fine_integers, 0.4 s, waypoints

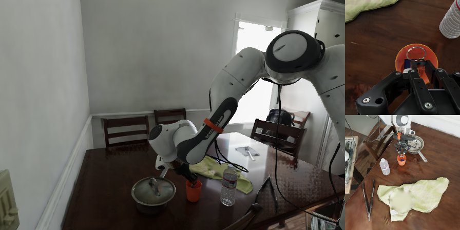R 527 -46 104, -15 -58 -80, -96 27 -1, 17. Camera 175 567 572, 60 -77 -22, -78 -62 3
52674,-4613,10412,15623,-20575,5307,1705

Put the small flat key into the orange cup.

53113,-4446,9598,15760,-20688,5250,3205
